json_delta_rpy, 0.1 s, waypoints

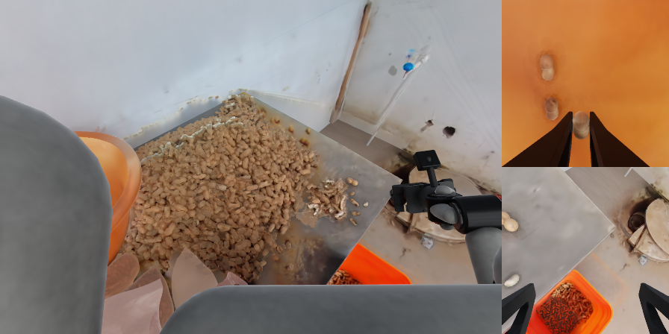R 472 -367 88, 72 -12 -69, 1 -98 18, 89. L 343 527 59, -1 1 -100, -78 -62 0, 14. Base. Camera 64 58 616, 69 0 -72, 0 -100 -1

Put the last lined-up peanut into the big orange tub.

{"right": {"position": {"x": 0.0, "y": 0.3, "z": -0.7}, "rotation": {"roll": -0.4, "pitch": 0.1, "yaw": 0.0}}, "left": {"position": {"x": 2.1, "y": -3.3, "z": -30.9}, "rotation": {"roll": 0.6, "pitch": -1.0, "yaw": -2.2}, "grip": 0.13}, "base": {"forward": -0.1, "left": 0.0, "turn_left": 0.0}}
